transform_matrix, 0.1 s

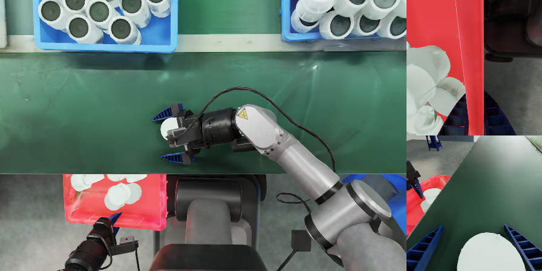R 227 128 13, -19 87 -45, 98 21 -1, 102. L -68 306 -122, 27 -18 -94, -96 -6 -27, 17. Camera 299 5 732, -9 0 -100, 0 -100 0
right matrix: -0.089 0.978 -0.189 0.227 0.446 0.208 0.871 0.128 0.891 -0.007 -0.454 0.013; gripper: 0.102
left matrix: 0.005 -0.962 0.273 -0.068 -0.981 -0.057 -0.184 0.306 0.192 -0.267 -0.944 -0.122; gripper: 0.017

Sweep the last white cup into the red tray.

right matrix: -0.113 0.965 -0.235 0.189 0.433 0.261 0.863 0.168 0.894 -0.004 -0.448 0.014
left matrix: 0.004 -0.962 0.273 -0.068 -0.981 -0.056 -0.184 0.307 0.192 -0.268 -0.944 -0.122; gripper: 0.000
